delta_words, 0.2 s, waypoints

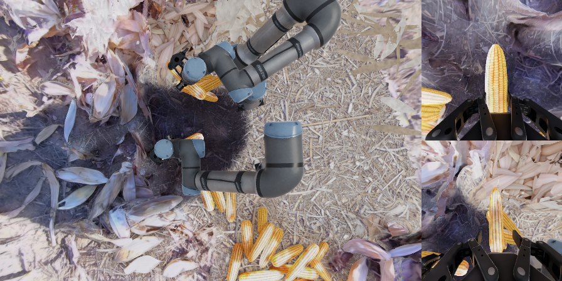R -94 1256 337, -15 98 14, 69 1 72, 78. L -153 1402 30, 7 100 3, -43 0 90, 48. Camera 1469, 1 100 5, 100 -1 0

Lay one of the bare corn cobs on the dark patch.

R right 2 down 21 away 2 tipaway 0 close 1 L right 5 down 9 away 4 tipaway 1 ccw 3 tipright 2 close 40
